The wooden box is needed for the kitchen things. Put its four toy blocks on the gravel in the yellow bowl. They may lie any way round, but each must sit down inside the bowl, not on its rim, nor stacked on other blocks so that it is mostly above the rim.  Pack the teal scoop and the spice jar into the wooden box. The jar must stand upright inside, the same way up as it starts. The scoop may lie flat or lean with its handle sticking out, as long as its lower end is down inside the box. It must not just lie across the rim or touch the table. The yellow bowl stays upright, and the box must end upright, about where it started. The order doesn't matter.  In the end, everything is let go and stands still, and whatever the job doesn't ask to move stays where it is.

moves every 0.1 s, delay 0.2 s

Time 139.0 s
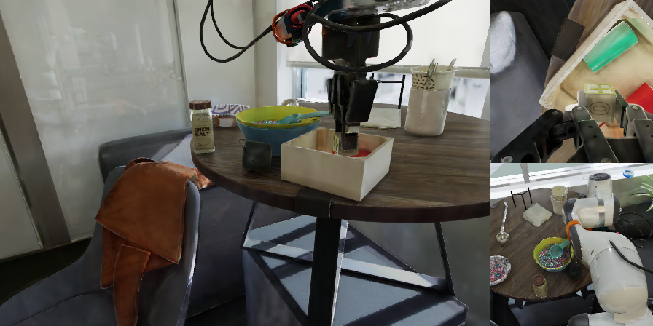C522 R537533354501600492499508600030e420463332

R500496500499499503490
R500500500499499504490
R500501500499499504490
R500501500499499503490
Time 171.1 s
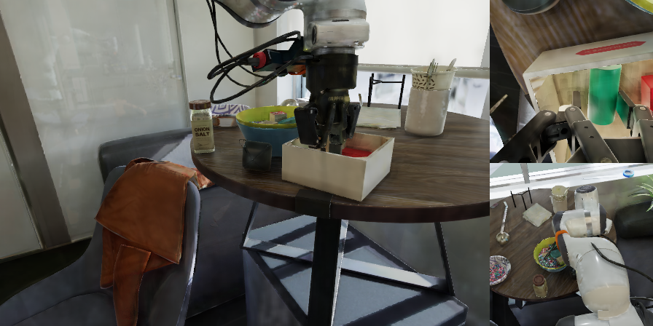C522 R532548360497599486577511562041e419463338

R504505508504500498500
R504505508504500498500
R502504506504500499500
R501503504
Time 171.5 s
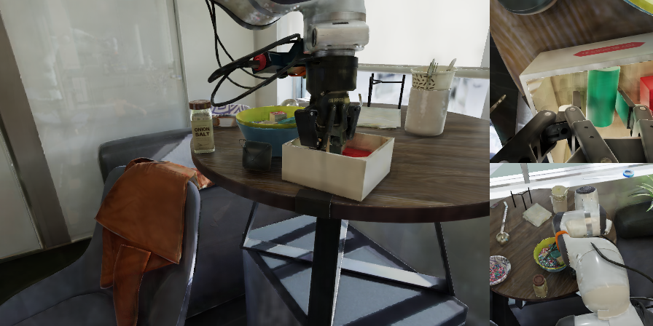C522 R532548360498599487577510562041e419463338

hold
hold
hold
R500498499500499500460
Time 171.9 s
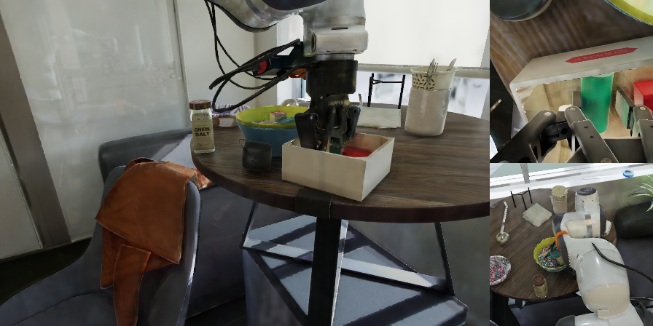C522 R533549362499599490578507562041e419463338

R500498499500499500460
R499497500500499500463
R499496500500499500471
R499486500500500500472
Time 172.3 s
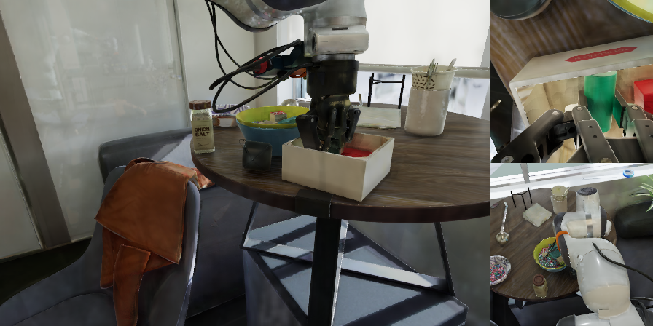C522 R533549362499599490578507562029e419463338

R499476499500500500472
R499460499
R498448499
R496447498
